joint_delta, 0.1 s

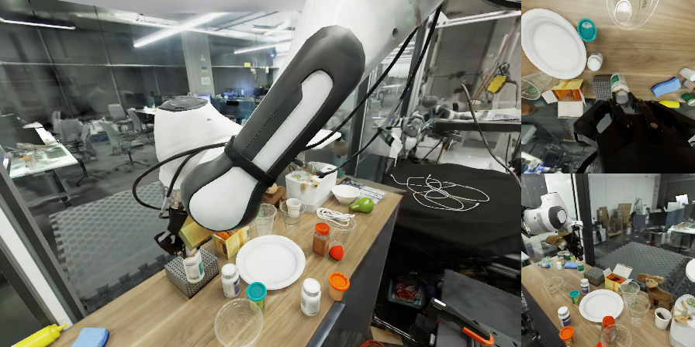R joints 10 31 10 -108 -23 153 33, 664 225 188, 28 0 -96, -4 100 -2, 27. Camera 267 383 541, 64 -66 -40, -73 -68 -5

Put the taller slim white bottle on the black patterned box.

R467581535645535424395473
